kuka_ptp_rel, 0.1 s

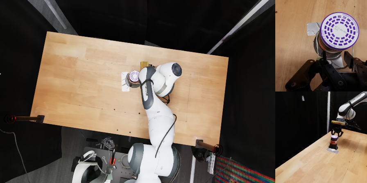R joints -16 42 16 -92 23 127 62, 674 64 90, -6 48 -88, 99 15 2, 46. Camera 423 47 1582, 11 2 -99, 18 -98 0

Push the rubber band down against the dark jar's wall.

PTP_REL {A1 -1.86, A2 1.95, A3 1.11, A4 2.25, A5 1.83, A6 -3.11, A7 -1.63}
GRIP(40.3)
